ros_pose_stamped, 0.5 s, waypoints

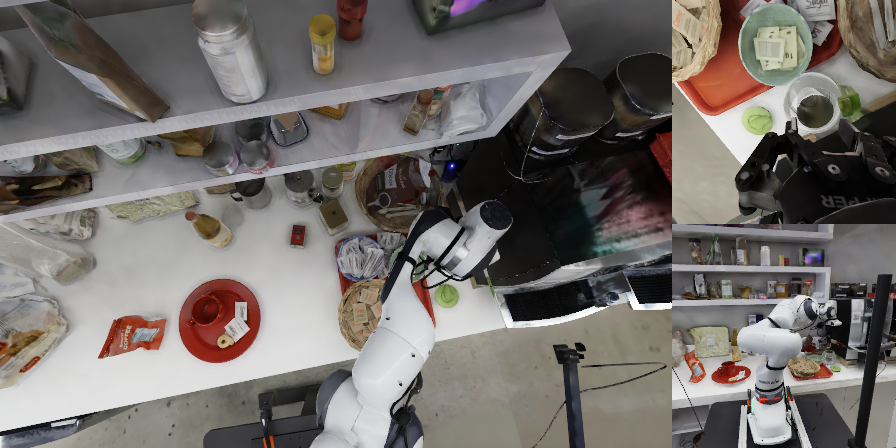R 602 -522 148, -4 -2 -100, 89 -46 -2, 58. Camera 456 -149 1209, 25 -4 -97, -15 -99 1
pose: {position: {x: 0.6024, y: -0.5222, z: 0.1481}, orientation: {x: 0.853, y: 0.521, z: -0.021, w: 0.001}}
gripper: {position: 0.0582}

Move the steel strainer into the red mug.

pose: {position: {x: 0.6057, y: -0.5231, z: 0.1042}, orientation: {x: 0.855, y: 0.519, z: -0.014, w: 0.008}}
gripper: {position: 0.0000}
